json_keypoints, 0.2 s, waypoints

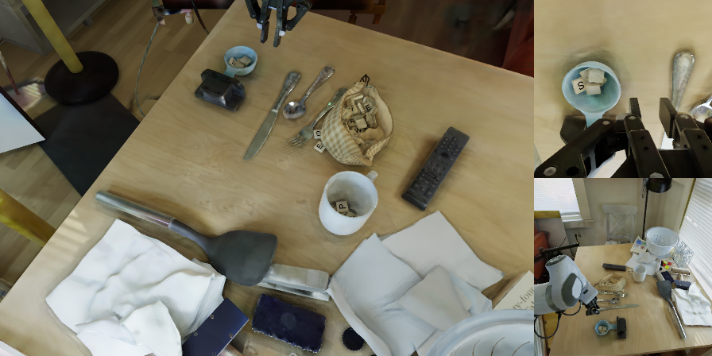R 371 6 94, 21 -12 -97, 41 91 -3, 25. Camera 961 -1 596, -47 0 -88, 0 100 0
{"arm": {"points": [345.2, 20.8, 209.8, 361.5, -14.5, 94.1, 379.9, 26.1, 92.9]}}

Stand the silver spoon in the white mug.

{"arm": {"points": [334.4, 112.4, 183.1, 379.1, 56.8, 84.0, 402.1, 94.8, 83.0]}}
